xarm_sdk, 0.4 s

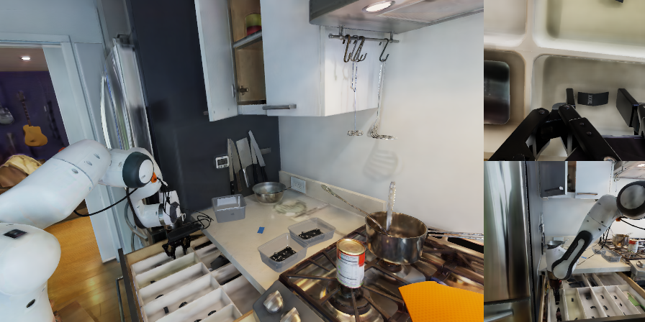R 569 336 -138, -2 -5 -100, -97 25 0, 48. Camera 6 -579 580, 75 62 -25, 62 -78 -9
arm.set_servo_cartesian([568.8, 336.2, -138.3, 179.8, -3.1, -104.6])
arm.set_gripper_position(462)

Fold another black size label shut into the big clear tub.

arm.set_servo_cartesian([569.4, 336.0, -138.1, 179.8, -3.1, -104.6])
arm.set_gripper_position(73)
